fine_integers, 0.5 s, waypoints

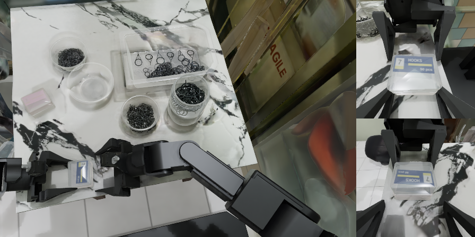R 357 170 18, 8 88 -47, 100 -9 0, 87. L 360 237 17, -7 -88 -46, -100 8 1, 59. Camera 215 79 718, 32 -17 -93, -21 -97 10
35684,16986,1760,-16434,-15057,-9869,8689,36047,23678,1680,14862,-15961,8934,5942

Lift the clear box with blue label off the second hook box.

35576,18845,1267,-16376,-15122,-9808,8664,36047,23670,1680,14854,-15972,8925,5401
